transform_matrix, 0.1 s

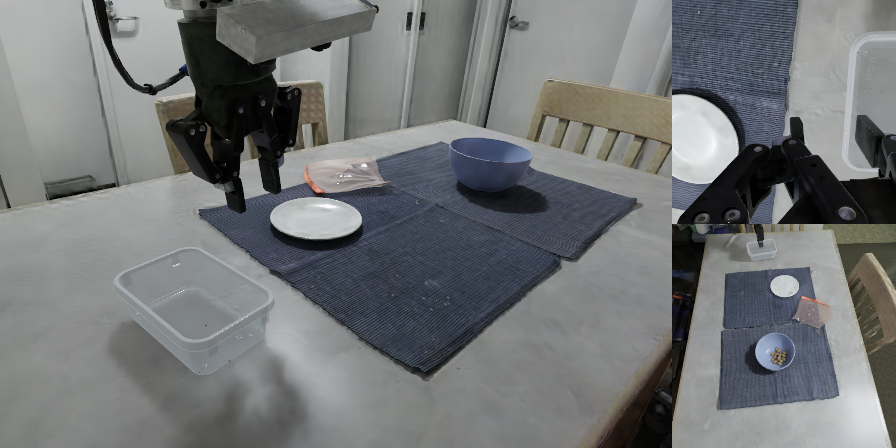R 548 303 135, 0 -14 -99, -17 98 -14, 44. Camera 188 513 314, 66 -59 -46, -65 -76 5
matrix: -0.985 -0.173 -0.005 0.548 -0.171 0.975 -0.140 0.303 0.029 -0.137 -0.990 0.135; gripper: 0.044

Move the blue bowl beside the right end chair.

matrix: -0.985 -0.170 0.019 0.551 -0.171 0.977 -0.126 0.265 0.003 -0.127 -0.992 0.140
